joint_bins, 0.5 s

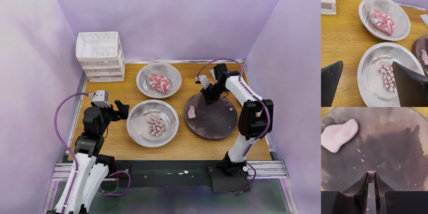R joints 6 104 82 -57 -20 -44, 351 -229 105, 14 37 -92, 80 -59 -11, 9. L joints -11 30 36 -19 4 -17, 251 236 247, 94 -25 -25, -17 -94 30, 86. Camera -169 45 965, 50 -1 -87, -1 -100 0

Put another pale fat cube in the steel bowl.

169 125 133 131 142 169 0 128 128 128 128 128 128 255
